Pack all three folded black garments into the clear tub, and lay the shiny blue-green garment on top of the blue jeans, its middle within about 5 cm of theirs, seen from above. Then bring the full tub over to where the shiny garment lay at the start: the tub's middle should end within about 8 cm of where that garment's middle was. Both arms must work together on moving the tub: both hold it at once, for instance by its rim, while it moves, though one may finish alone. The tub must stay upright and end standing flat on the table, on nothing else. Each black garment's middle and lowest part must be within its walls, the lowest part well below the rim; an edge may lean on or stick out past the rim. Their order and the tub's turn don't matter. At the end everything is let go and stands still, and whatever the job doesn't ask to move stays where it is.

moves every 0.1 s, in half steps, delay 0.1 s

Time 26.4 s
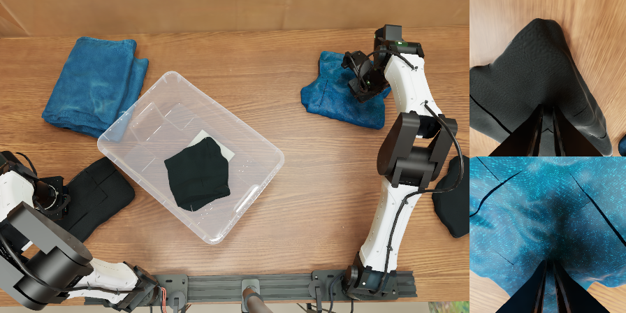C571 R590718374498599517586493551010 L394718293497600503485496599012

R505568471482506497494 L521532486492504490493
R505568471482506497495 L521532486492504490494
R505568471480504496495 L521532486492504490495
R505568471480504496492 L521532486490504490495
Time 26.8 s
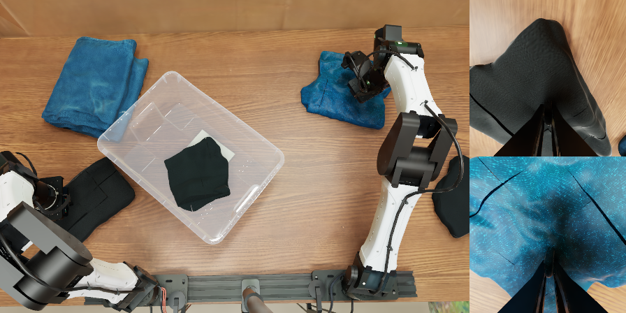C571 R590718374498599517586493551009 L394718293497600503485496599009

R507552475482504497492 L518502489490504490492
R508538479482504497492 L516474491490504490492
R508536481483504495492 L511470496494504491492
R508522487485504495492 L497446508
R508512489487504495492 L487426518504504503492
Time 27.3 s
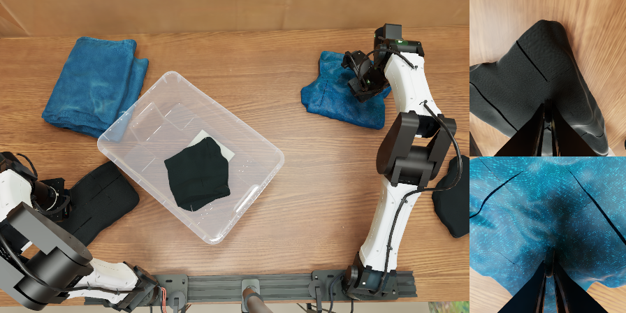C571 R590718374498599515586494551009 L397716290502600498484502599009

R509506494489504494492 L484420521505504505492
R511504496491504494492 L484422521507504507492
R510500500493504495492 L484424521509504508492
R510500502495504493492 L484428519508504510492
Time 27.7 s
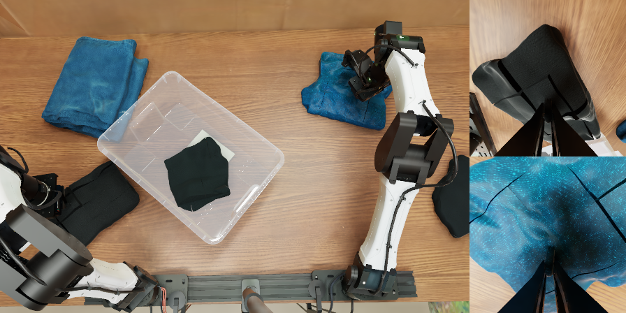C571 R590717373497599511586497551009 L397708290505600495485505599009

R509498504497504493492 L484432519510504510492
R510498502497504493492 L487438518510504510492
R509498504497504493492 L489444516508504510492
R509498504499504494492 L489448516509504508492
